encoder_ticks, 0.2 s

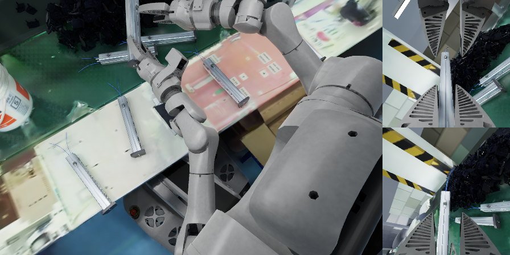R joints -89 -30 26 -133 117 -32 -47, 421 -283 247, 89 24 -40, -21 -55 -81, 61. L joints 76 -8 53 -104 68 39 -1, 407 -194 205, 94 -31 -11, -27 -51 -82, 39. Base. Camera -76 102 834, 23 -28 -93, -76 -65 0
1038,1708,2348,532,3385,1687,1511,61,2912,1961,2657,864,2826,2492,2036,39,0,0,2048

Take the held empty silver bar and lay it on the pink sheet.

1036,1711,2343,520,3392,1706,1492,63,2890,1963,2677,871,2806,2518,2043,0,0,0,2048
